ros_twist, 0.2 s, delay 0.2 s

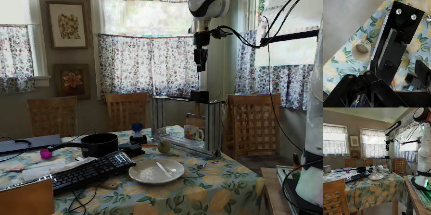R 399 -379 413, 1 -7 -100, 17 98 -7, 62. Camera 259 703 416, 30 -94 -17, -95 -30 -3

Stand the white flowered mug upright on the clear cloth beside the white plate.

twist: {linear: {x: 0.033, y: -0.140, z: -0.047}, angular: {x: 0.06, y: -0.01, z: 0.00}}
gripper: {position: 0.056}
